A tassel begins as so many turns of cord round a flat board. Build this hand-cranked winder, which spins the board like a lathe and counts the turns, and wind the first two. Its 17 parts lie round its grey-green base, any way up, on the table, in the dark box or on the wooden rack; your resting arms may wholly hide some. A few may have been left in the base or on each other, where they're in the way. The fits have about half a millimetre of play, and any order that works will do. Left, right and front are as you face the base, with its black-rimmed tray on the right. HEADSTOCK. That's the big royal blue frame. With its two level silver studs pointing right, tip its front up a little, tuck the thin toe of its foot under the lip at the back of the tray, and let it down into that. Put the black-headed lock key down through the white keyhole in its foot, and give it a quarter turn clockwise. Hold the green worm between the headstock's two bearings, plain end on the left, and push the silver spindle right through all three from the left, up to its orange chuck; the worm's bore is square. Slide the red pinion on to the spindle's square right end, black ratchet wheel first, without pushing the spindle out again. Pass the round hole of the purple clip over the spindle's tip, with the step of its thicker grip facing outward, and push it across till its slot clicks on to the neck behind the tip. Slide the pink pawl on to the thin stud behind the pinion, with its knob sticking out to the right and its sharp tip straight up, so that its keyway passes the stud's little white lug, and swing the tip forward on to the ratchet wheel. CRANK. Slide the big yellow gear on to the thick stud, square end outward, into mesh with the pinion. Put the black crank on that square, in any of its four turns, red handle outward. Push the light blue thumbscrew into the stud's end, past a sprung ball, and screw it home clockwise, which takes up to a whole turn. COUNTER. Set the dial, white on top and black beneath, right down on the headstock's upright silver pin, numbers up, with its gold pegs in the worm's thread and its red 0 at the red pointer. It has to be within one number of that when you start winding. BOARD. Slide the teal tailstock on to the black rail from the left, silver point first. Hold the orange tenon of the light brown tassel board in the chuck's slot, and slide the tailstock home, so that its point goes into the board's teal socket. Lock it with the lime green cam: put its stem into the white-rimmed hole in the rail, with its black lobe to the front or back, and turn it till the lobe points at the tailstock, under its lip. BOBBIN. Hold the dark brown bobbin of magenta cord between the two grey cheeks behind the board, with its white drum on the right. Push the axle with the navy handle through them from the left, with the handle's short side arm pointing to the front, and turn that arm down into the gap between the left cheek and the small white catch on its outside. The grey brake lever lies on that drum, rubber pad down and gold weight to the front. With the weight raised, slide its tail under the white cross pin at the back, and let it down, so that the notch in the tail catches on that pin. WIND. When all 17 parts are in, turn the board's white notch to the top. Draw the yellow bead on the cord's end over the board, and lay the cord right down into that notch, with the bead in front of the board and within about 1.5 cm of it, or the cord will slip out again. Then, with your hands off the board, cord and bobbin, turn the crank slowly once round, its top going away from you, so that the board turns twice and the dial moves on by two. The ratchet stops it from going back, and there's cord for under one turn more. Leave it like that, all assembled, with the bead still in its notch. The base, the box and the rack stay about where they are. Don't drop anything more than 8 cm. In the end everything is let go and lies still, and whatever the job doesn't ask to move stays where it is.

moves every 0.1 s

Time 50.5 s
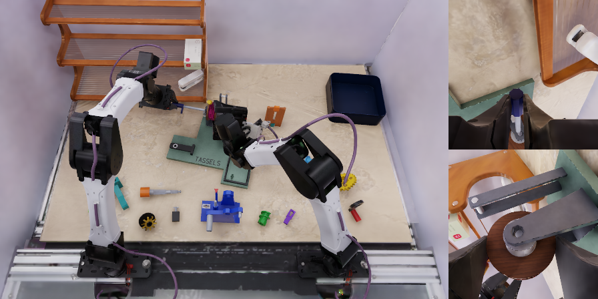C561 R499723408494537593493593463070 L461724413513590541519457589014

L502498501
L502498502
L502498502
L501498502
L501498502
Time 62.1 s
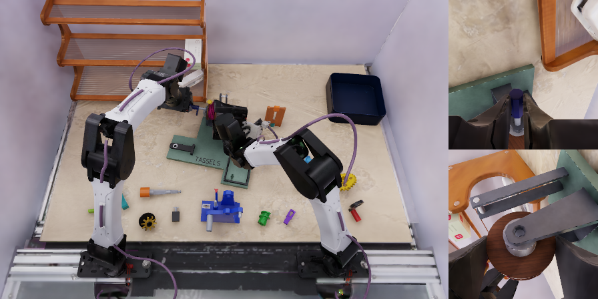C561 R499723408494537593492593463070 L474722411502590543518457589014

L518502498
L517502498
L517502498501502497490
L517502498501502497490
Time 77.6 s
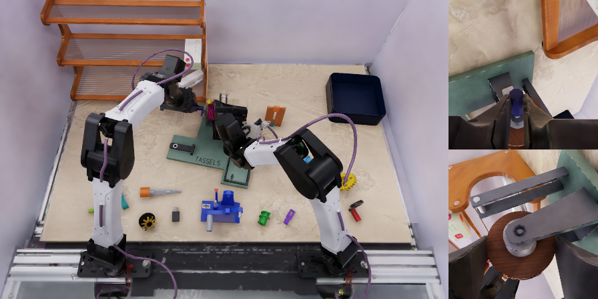C561 R499723408494536593492593463070 L478723410515590541519456588013

L501499498
L502499499
L502499500
L503499500
L503500501
L503500500
L504501500
L504501499
L504501498
L504501497
L504500497
L504499497
L505499498
L505499498
L506500498
L506500498
L506500498
L506500498
L506500498
L506500498
L505500498
L505500498
L505500499
hold
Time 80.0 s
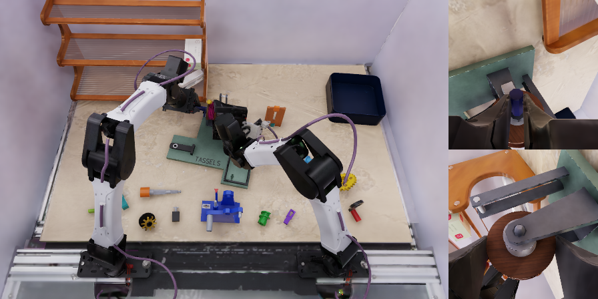C561 R499723408494536593492593463070 L481723410516590542519456588014

L497500500
L497500500
L497500500
L497500500
L497500500
L497500500
L497500500
L497500500
L497500500
L503490512514500496490
L508480524528499492490
L508478523536499490490
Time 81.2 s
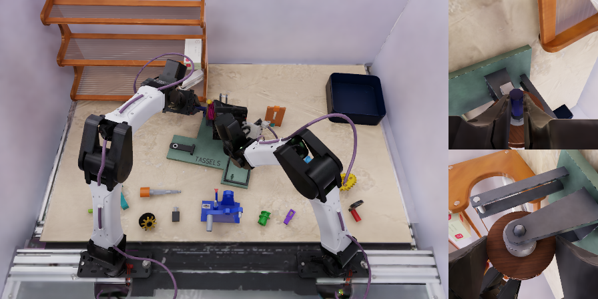C561 R499723408494536593492593463070 L481723410519585549518448584014

L507476522538499490490
L507474520539499491490
L506472519539499491490
L505470517540498491490
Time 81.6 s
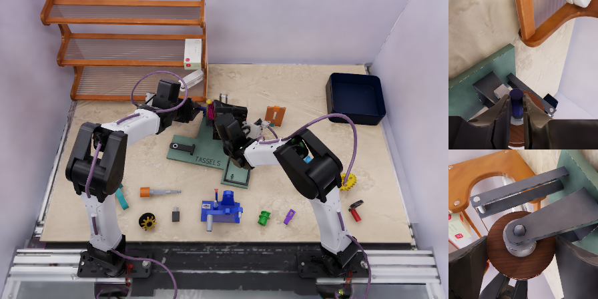C561 R499723408494536593492593463070 L481723410524567570513426566013

L505468515540498491490
L504467513540498491490
L504465511540498491490
L503465509540498490490
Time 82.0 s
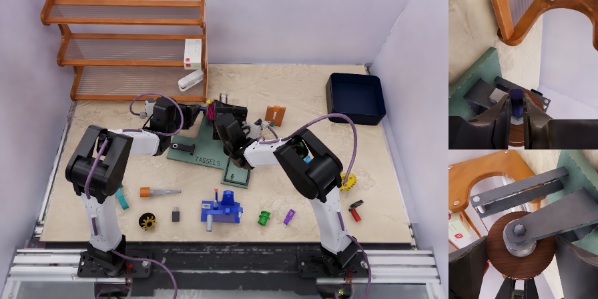C561 R499723408494536593492593463070 L481723410527543586508410543013

L503464507540498490490
L502465504539498490490
L501466502539498490490
L501482501532498492490
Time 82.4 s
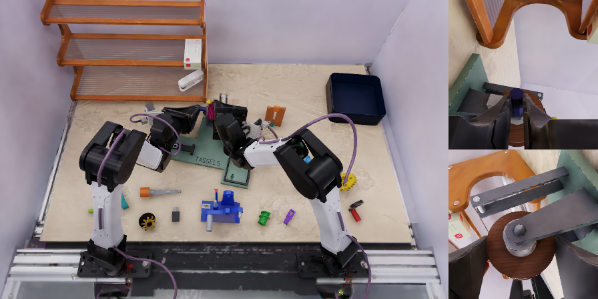C561 R499723408494536593492593463070 L481722410529517594503401517013

L501497500526498493490
L500497500518498495490
L500497500511498497490
L501498500504499498490
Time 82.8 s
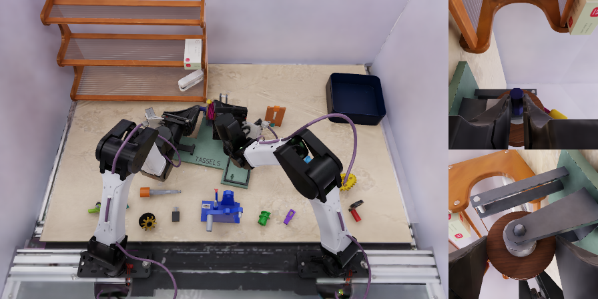C561 R499723408494536593492593463070 L481722410529499596499400499013

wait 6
L501498500
L501498500
hold
hold
L501498500
hold
L501498500501500499490
L501499500500500499490
L501498500500500499514
L501498500500500499514
L501499500500500499513
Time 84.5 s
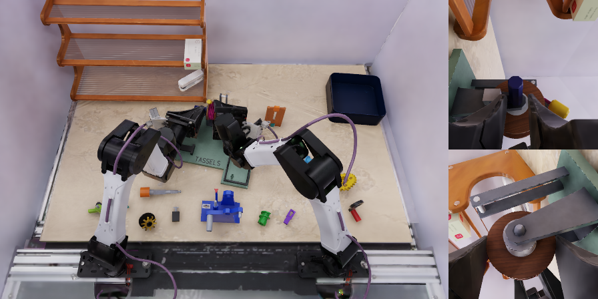C561 R499723408494536593492593463070 L484722408533498594498400499025

L487499507500495499500
L487500506500496500500
L487500506500496500500
L487500506500496500500
L486500499500496500500
L484500493499496500500
L485500493500496500500
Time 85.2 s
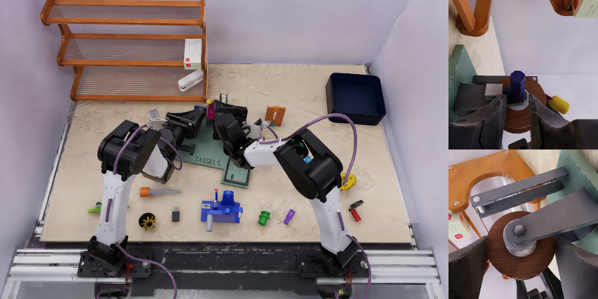C561 R499723408494536593492593463070 L485723406536500593498400501026

L483498493500495500500
L480491497502492500500
L476489498503490499500
L475484500505489499500
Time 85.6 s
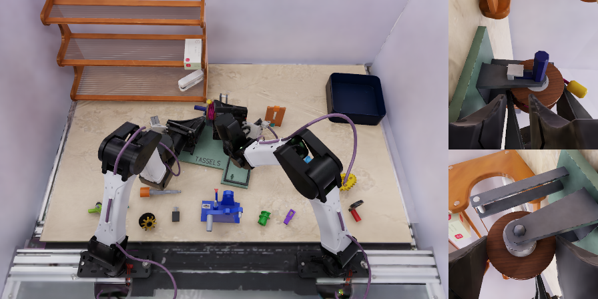C561 R499723408494536593492593463070 L485728401539506592500400507026

L476477503505489499500
L478473506507489499500
L479474509507489499500
L479476511507489499500
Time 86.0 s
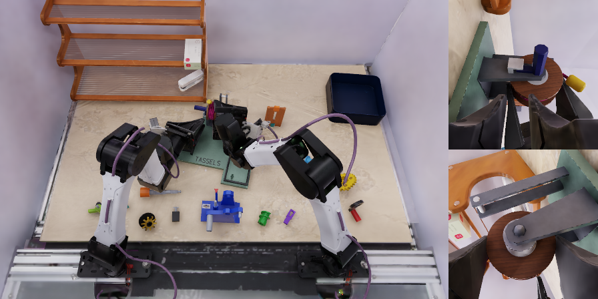C561 R499723408494536593492593463070 L485728399539507592500400507026

L478477511507489499500
L478478512507489499500
L478478512507489499500
L479478512506489499500
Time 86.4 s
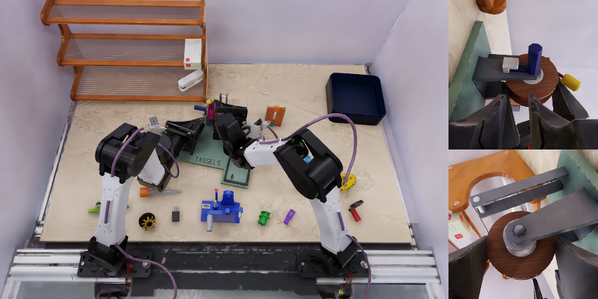C561 R499723408494536593492593463070 L485725399539505592499400506026

L481483510505490499500
L484490508504492500500
L487496506503494500500
L492499504502496500500
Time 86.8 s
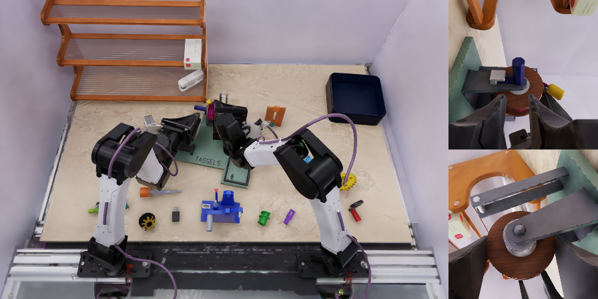C561 R499723408494536593492593463070 L481722402532502595499400503026

L497498501
L501498499
L502498499
L502498498
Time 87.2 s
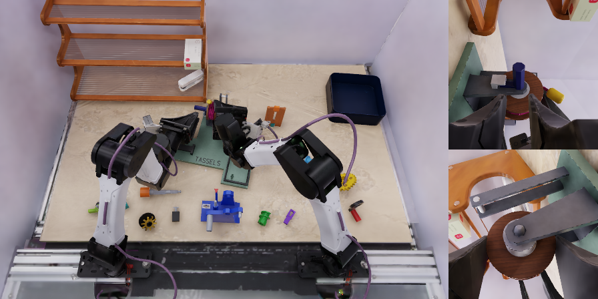C561 R499723408494536593492593463070 L480722402530503595499400503026

L502498498
L502498498
L502497499
L502497499
L502497499
L502497499
L501496500
L500496500
L500494500
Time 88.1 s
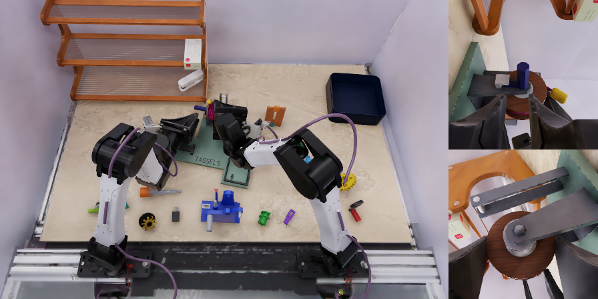C561 R499723408494536593492593463070 L480724402530503595499400504026

L501493500503500499500
L501492500503501499500
R500500500500500500521 L501492500503500499500
R500500500500500500521 L500492500503500499500
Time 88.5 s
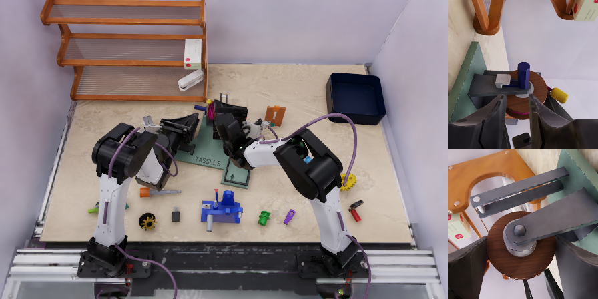C561 R499723408494537593492593463078 L480724402530504595499400504026

R500500500500500500520 L501492500503500499500
R501498501 L500492501503500499500
R501496501 L500492501503500499500
R501496501 L500492500503500499500
R500496501 L500492500503500499500
R502494495 L500492500503500499500
R502492488 L500492500503500499500
